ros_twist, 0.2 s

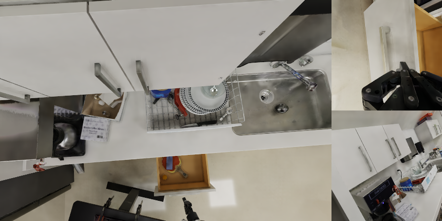R 277 -405 -209, 56 45 -69, 74 9 66, 0. Camera 670 -182 1167, 16 3 -99, 19 -98 1

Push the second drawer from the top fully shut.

twist: {linear: {x: 0.070, y: 0.021, z: -0.061}, angular: {x: -0.01, y: -0.12, z: -0.05}}
gripper: {position: 0.000}
